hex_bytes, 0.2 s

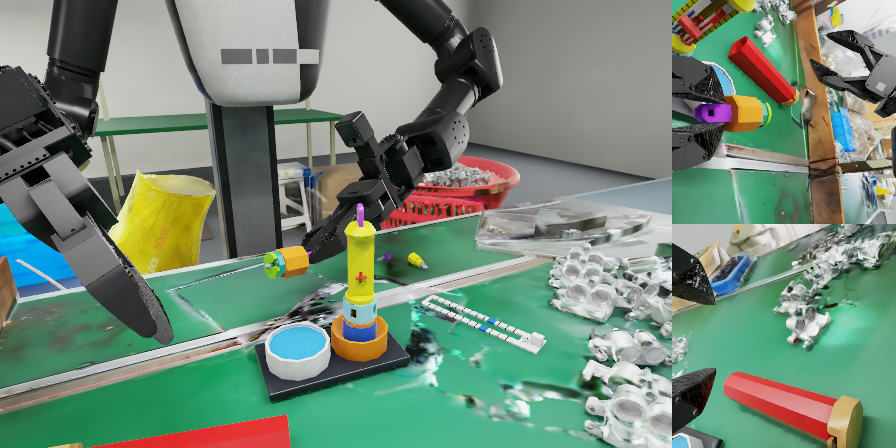R -147 194 279, 64 66 -40, -20 64 74, 63. L -42 250 545, -63 38 -68, -63 26 73, 18. Camera 366, -1 34 94, 100 2 0

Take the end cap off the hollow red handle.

83D84B87D76B81E88A4EB800800800800800800FB8
